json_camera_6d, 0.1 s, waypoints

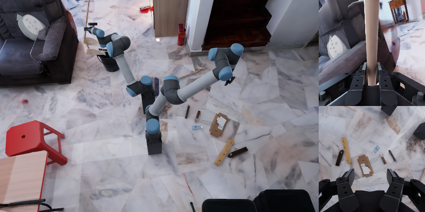R 448 -178 1378, -5 56 82, -67 -63 39, 60. L -796 -848 2096, -73 -41 55, 68 -31 67, 17. Camera 1971, 0 -54 -84
{"right": {"position": [0.448, -0.178, 1.378], "rotation": [-0.741, 0.534, -0.407, -0.669, -0.630, 0.394], "gripper": 0.060}, "left": {"position": [-0.796, -0.848, 2.096], "rotation": [0.100, -0.859, -0.503, 0.677, -0.312, 0.666], "gripper": 0.017}}

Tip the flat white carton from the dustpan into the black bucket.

{"right": {"position": [0.448, -0.178, 1.378], "rotation": [-0.741, 0.535, -0.406, -0.670, -0.629, 0.394], "gripper": 0.060}, "left": {"position": [-0.764, -0.867, 2.094], "rotation": [0.156, -0.868, -0.471, 0.650, -0.269, 0.710], "gripper": 0.000}}
